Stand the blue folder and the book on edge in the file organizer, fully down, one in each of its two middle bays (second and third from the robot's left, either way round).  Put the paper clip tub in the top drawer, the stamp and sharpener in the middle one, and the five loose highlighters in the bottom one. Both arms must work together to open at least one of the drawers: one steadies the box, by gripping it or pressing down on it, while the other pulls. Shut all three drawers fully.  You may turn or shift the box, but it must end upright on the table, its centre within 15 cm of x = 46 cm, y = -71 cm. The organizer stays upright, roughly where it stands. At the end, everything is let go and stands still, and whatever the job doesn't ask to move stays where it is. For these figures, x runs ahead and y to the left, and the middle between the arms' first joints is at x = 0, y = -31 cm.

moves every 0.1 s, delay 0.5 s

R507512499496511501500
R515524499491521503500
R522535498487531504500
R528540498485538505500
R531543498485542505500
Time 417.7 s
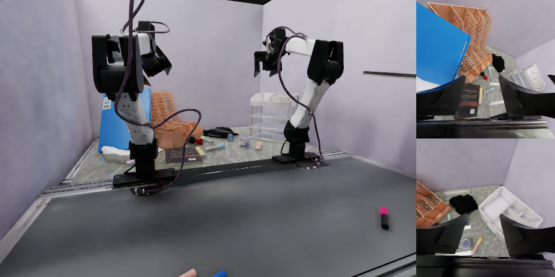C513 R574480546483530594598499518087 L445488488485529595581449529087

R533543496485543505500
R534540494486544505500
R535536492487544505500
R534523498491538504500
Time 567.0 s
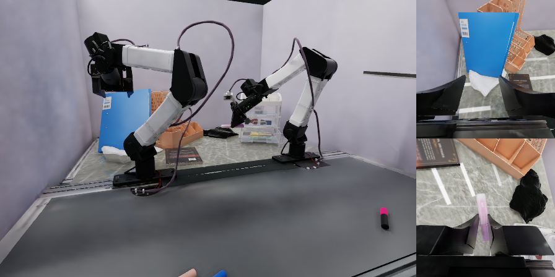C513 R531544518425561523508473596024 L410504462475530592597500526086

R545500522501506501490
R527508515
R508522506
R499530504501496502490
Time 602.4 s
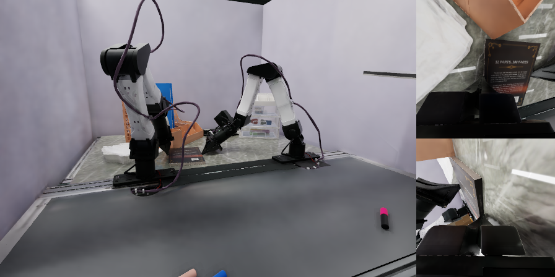C513 R492573481419556481555583510000 L454570474501583556596484523000

R487468499499501516509 L513496504500503493500
R486466499499500521518 L513496504500503493500
R486467499499500524510 L517496504500504491500
R483465499498500527517 L518496504500504491500
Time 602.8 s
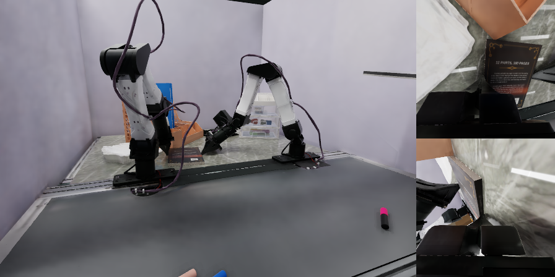C513 R492573480420556480556582510000 L454570474499583556596485524000

R479463500498500529511 L518496504500505491500
R477460499499500528512 L519495505500505490500
R476459499500500527507 L521495505500506489500
R478460500501501523505 L524495505501506488500
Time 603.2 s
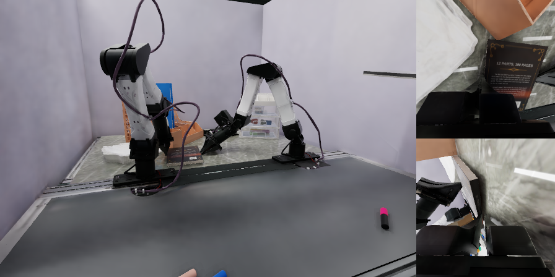C513 R492571480417552480552585507013 L453570474496583556596488526000

R478460501502502521500 L526495506501507487500
R479463501503503518500 L527495506501507486500
R480468501502503515500 L528495506501507486500
R482475501502503512500 L528495506501508486500
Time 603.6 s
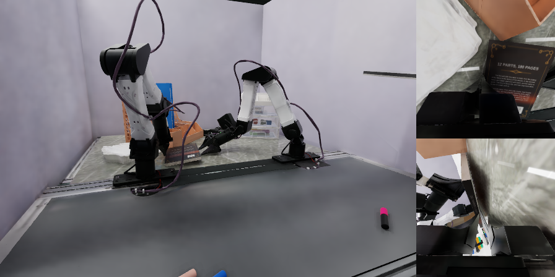C513 R490569479410538477539592503027 L451571474492583555596491528000

R483479501501503510500 L528495506501508486500
R483482501500504508500 L528495506501508486500
R484485501499504507500 L528495506501508486500
R487491502499504504500 L528495506501508486500
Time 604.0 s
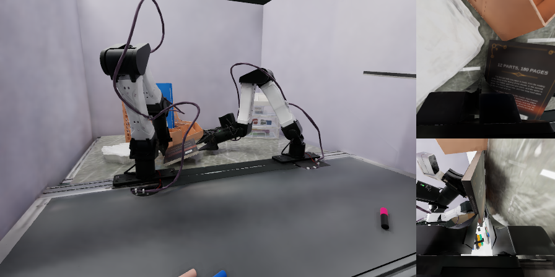C513 R487563478406524475525597502029 L450571473490583555596493529000

R490496503499505502500 L528495506501508486500
R493501504499505500500 L528495506501508486500
R494502505499505499500 L527494506501507486500
R494503505499505498500 L527495506501507486500
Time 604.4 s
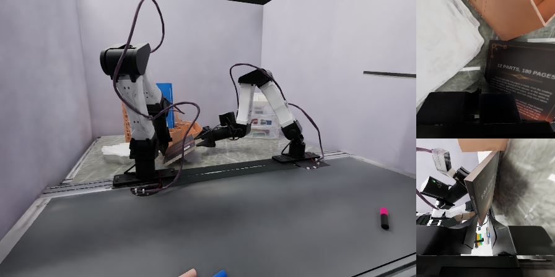C513 R484557478405515474515599503030 L450571473490583555596493529000

R494503505499505498500 L527495506501507486500
R494504505499505498500 L527495506501507486500
R495504505499505498500 L527495506501507486500
R495504505499505498500 L527495506501507486500
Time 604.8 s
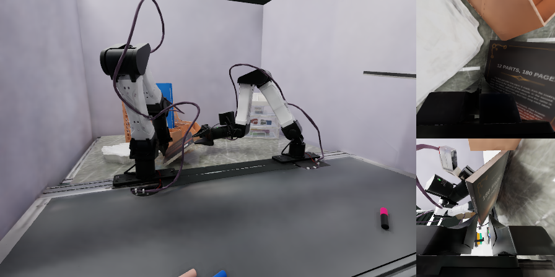C513 R483555477404511473511599503030 L450571473491583555596492528000

R496499502499505498507 L514497504501507487500
R496494499499505498507 L501500501501507487500
R494488499499505498513 L501500501501507487500
R493482499499505498509 L502500500502507490500
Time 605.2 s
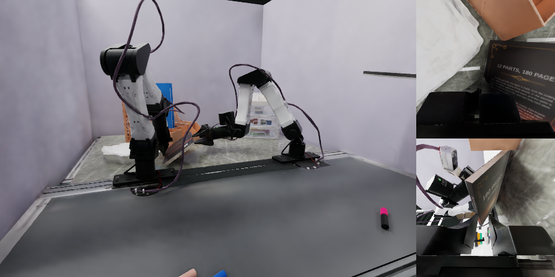C513 R483554477404511473511599503030 L450571473491583555596492528000

R491480501500504496506 L504500500502507494500
R489477503502504496500 L503501499501506495500
R486478504505504492500 L503501498501505493500
R484482504507503487500 L502502498502504491500
R485486503509503482505 L503502498502504489500
